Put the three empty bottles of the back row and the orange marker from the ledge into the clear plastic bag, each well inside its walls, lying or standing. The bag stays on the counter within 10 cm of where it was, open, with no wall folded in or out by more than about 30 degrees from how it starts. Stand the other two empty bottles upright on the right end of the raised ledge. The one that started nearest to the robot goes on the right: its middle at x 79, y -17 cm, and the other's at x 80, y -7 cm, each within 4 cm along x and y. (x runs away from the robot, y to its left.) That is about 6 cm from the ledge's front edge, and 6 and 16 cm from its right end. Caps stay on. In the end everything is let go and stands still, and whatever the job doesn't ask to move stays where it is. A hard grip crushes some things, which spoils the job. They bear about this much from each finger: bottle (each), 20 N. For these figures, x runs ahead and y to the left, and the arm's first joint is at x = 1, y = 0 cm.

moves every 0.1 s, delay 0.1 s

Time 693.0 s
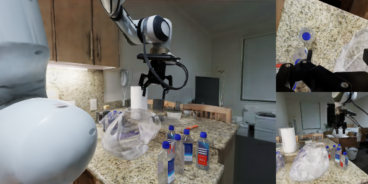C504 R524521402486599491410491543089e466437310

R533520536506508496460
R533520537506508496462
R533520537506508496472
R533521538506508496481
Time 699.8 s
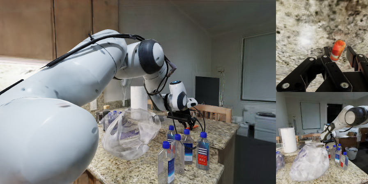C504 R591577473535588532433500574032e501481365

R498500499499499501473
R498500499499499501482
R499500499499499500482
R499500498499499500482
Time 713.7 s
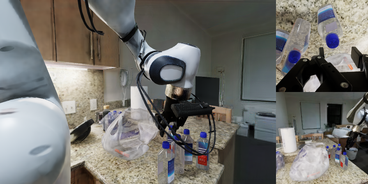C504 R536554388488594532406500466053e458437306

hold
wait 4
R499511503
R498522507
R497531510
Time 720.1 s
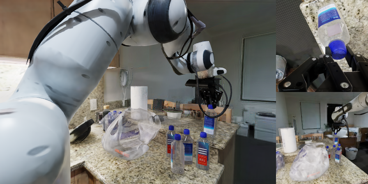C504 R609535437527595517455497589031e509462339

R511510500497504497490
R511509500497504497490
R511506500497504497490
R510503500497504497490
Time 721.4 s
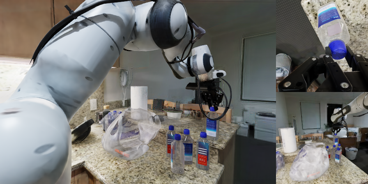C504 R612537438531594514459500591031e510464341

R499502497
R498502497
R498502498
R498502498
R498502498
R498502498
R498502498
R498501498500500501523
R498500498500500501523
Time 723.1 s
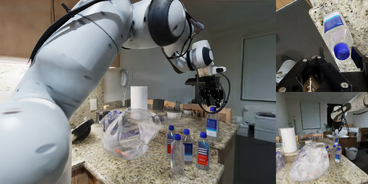C504 R608532433526596506467503594053e509463341

R470474498503521515500
R471481497503522515500
R472487497504522515500
R473491497505523515500
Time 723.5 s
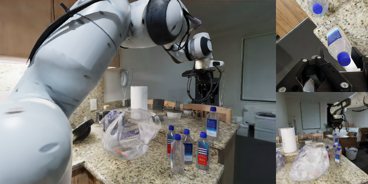C504 R598526428510599499491502600053e508462341

R472497497506523515500
R471501496506523515500
R469505493507523515500
R467509490508523515500
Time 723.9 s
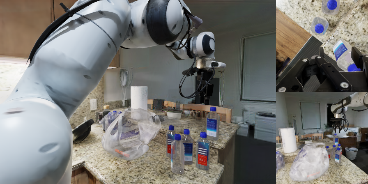C504 R591528425497600499511501599053e508462341

R464513485508523514500
R462514483509524514500
R462515483510524513500
R462516482511525512500
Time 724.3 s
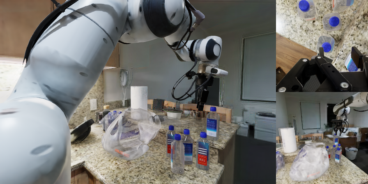C504 R582536420480598505534502594053e506458336

R462517481511525511500
R462518481511525511500
R462518481512526510500
R463519481512526510500
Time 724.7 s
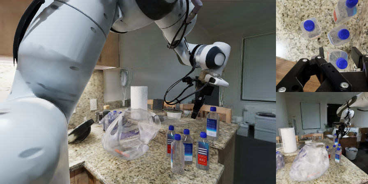C504 R572545415469593518554502584053e502452330

R465517481512525509500
R470514482510523507500
R475510485509521505500
R484503490507516502500
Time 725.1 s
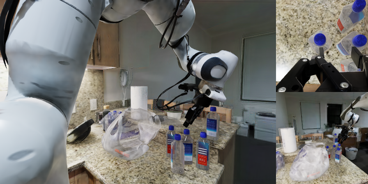C504 R563553410464588531569503572053e497448325

R487500492507514501500
R491498494507512500500
R493498494507512500500
R494498494506510500500
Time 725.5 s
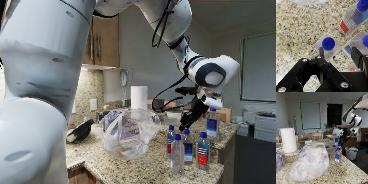C504 R559555408463585538576504565053e494446323

R496498494506509499500
R497498495506509499500
R498498495506509498500
R498498495506508498500
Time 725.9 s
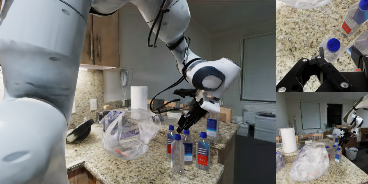C504 R556557407463583541579505561053e493445322

R500496496505506497500
R502494497505505497500
R504492498504504496500
R505492498504504496500
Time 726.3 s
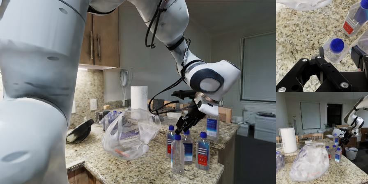C504 R555558407463582543581506559053e492444322

R506492498504504496500
R505492498504504496500
R504493498504503497500
R502495498502502498500
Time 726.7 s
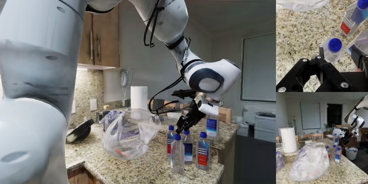C504 R556557407466582545582503557053e491444321

R500497499
hold
R500501502
R500502502
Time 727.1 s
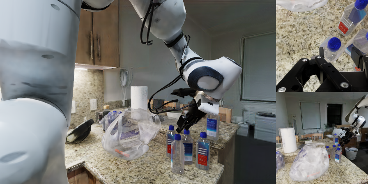C504 R556556406468582547583501556053e489443320

R500502503
R501502503
R501502503
R501502502
R502502502
R502502501
R502501501
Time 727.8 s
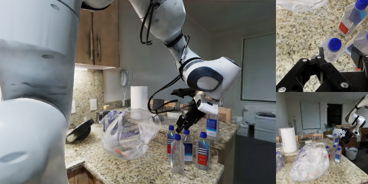C504 R556556406468582547583501556053e489443320

R502500501
R502499502
R502499502
R501499501
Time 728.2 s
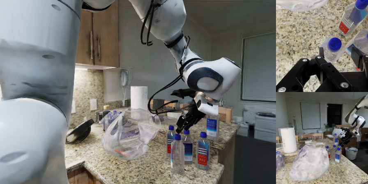C504 R556556406468582547583501556053e489443320

hold
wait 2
R496509505
R493518510
R491525515
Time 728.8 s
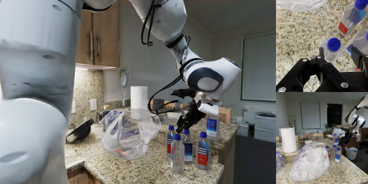C504 R556557407467582547583501556053e490444321

R489530517
R491526513
R493520509
R496511503
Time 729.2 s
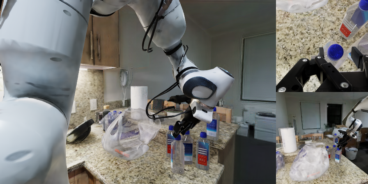C504 R553565412467582547583502556053e493445324

R498504500
hold
hold
hold
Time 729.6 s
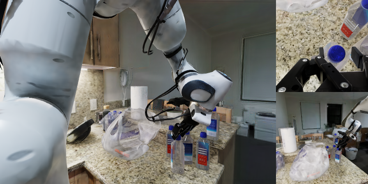C504 R553566412467582547583502556053e494446324

R498500499
R498500499501500499460
R497501499500500499460
R497501498500500499460
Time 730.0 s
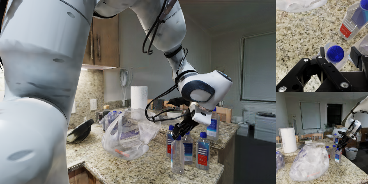C504 R553567413467582547583501556046e494446324

R497500498500500500460
R498482498500500500468
R498466498500500500470
R498446499500502500470
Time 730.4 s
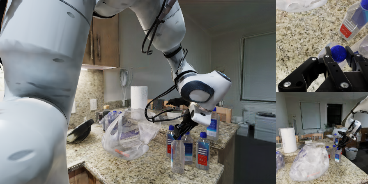C504 R553565413468582548583499556031e492445323

R497431499499504501470
R499424500498506502490
R500422500497507502490
R503426502496507502490
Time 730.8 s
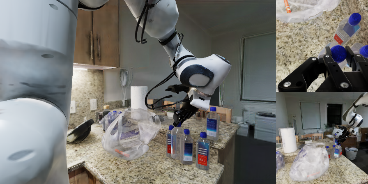C504 R553548415470581551584497553031e485442320

R506430504496508502490
R510438507496508502490
R514445510495508503490
R519456514495508503490
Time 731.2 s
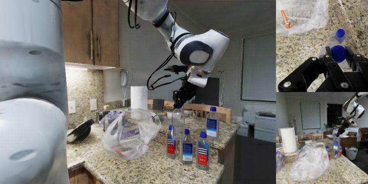C504 R555527418475580554588496547031e478439317

R523464517495508503490
R528475522495508503490
R532483526495509503490
R537494530495508504490
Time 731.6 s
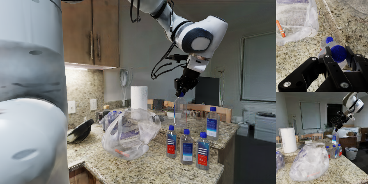C504 R560515424479580556592496540031e478439317

R540502533495508503490
R543508535496508503490
R545511537496509502490
R545514537496509502490
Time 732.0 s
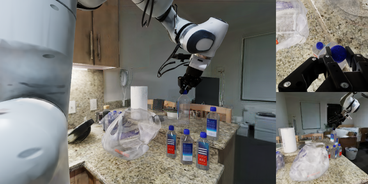C504 R569514434482580557594499533031e487443323

R545515537496509501490
R544518536496509501490
R544520535497509501490
R542524533497508501490
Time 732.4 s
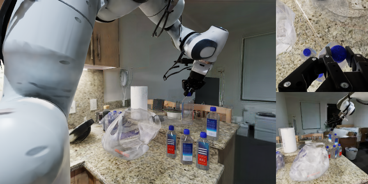C504 R578518444485580557597499526031e496449329

R541528531497508501490
R533522522497506500490
R529523519497506500490
R526522516496506500490
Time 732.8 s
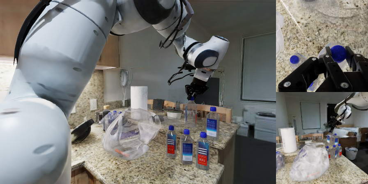C504 R585525451487580558598500522031e503455335

R524521514496505500490
R520516510497504500490
R517516507497504500490
R515515504497504500490
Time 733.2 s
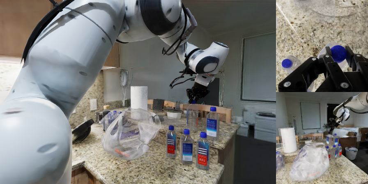C504 R588530454488580558598500520031e506459338

R513515503497503500490
R512514503497503500490
R511513503497503500490
R511512503497503500490
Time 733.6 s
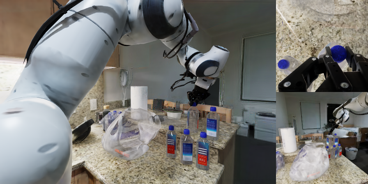C504 R589534454489581558598500519031e507460339

R511512503497503500490
R511511502497502500490
R510509502498502500490
R510506502498502500490
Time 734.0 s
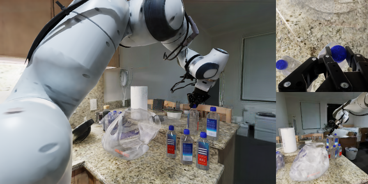C504 R590537455489581558598501518031e508461340

R510504502498502499490
R509502502
R509502501
R508502501
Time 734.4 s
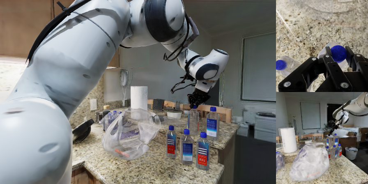C504 R590537455489581558598500518031e508462340

R508503500
R506503501
R503502501
hold
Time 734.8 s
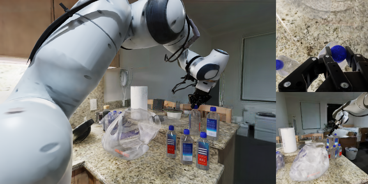C504 R592538455491582557599500516031e509463341

hold
R498500498
R498500498
R498500498
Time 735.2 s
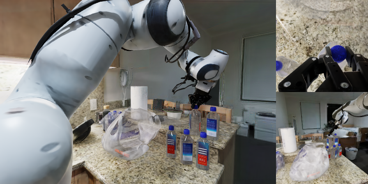C504 R592538456491582557599500516031e509463341

R498500498
R498500498
R498500498
R498500498
R498500498
R498499498500500501523
R499499498500500501523
R499498497500500501523
R500496498500500500515
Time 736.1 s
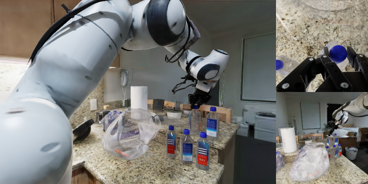C504 R592538455490582556599501516046e509463341

R501486491501500500507
R502475484
R501473472505499501500
R500475463509497501500
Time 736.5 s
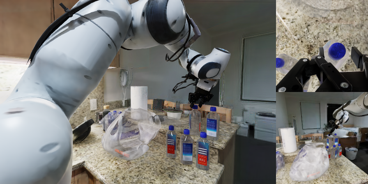C504 R593534452490582556599501516053e509461339

R496488458514495502500
R492500455517493503500
R489512456518493503500
R488518458518493503500
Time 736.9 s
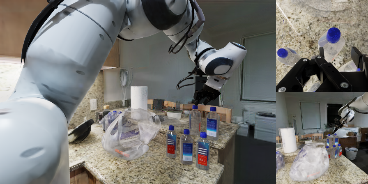C504 R595532442485575564598502520053e508458333

R488521462517493502500
R488522465517494502500
R489523467516494502500
R491524468517494502500
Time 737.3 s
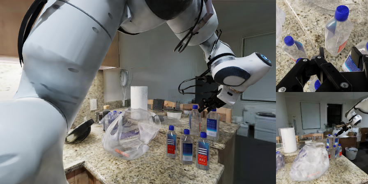C504 R593540428476562574596504528053e511456325

R494525470517494502500
R497527471517494503500
R499521482513497502500
R501520486513497501500
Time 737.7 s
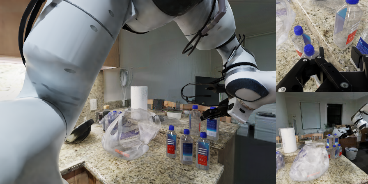C504 R591547417468551580594504534053e515458321

R501517489513497501500
R501516490512497501500
R503512493510499501500
R505510495509499500500
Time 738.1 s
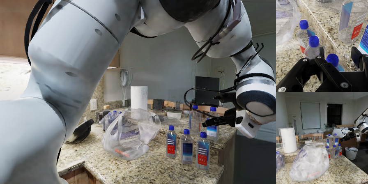C504 R590552413464545582592504538053e519461318

R506508497509499500500
R506506498509499500500
R507506499508500500500
R508506499508500500500
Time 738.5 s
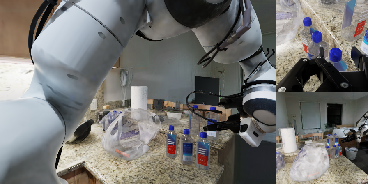C504 R590555410461540583591504541053e522464317

R508506499508500500500
R508506499508500499500
R508505500507501499500
R508503502506501499500
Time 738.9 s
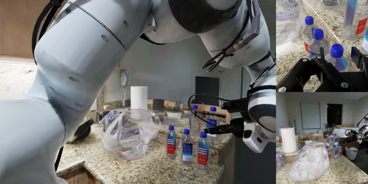C504 R590557408459536584590504542053e524466316

R507501504506502499500
R507499505505502499500
R507499505505502499500
R507499505504502498500
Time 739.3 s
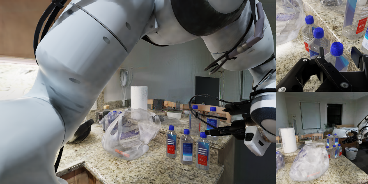C504 R590558408459535584591503542053e525467315

R506500504504501499500
R504501502
R503502501
hold
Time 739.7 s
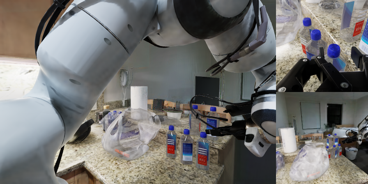C504 R592558409460532586591501542053e526468315

hold
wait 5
R494506510
R490512520
R487518528
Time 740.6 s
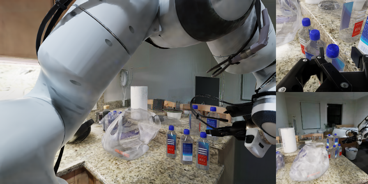C504 R591558410460531586591501542053e526469316

R485523532498501499500
R488522527
R490518520
R495512510
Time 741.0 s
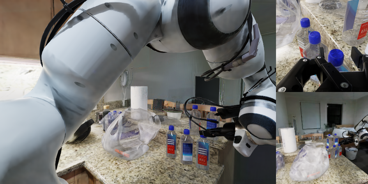C504 R587563419459532586590501543053e527471318

R499508503
R500506500
R501505499
R500505499
R500505499
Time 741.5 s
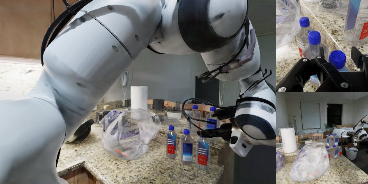C504 R587564420460532586591501542053e527471320

R499504500499501499460
R498503500499501499460
R498501501500501500460
R498500501500500500460
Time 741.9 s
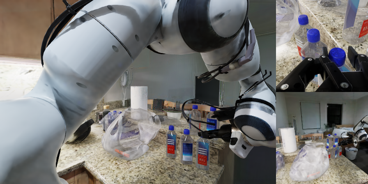C504 R587565420461532586591501541032e527471319

R496486495500500500468
R493472489499499500470
R486465480499499500470
R479461470499499500470
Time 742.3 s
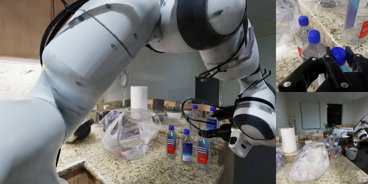C504 R587563420461533586591500541031e526469319

R470462466500498501490
R463464465
R456468472500497502490
R451470479500497502490
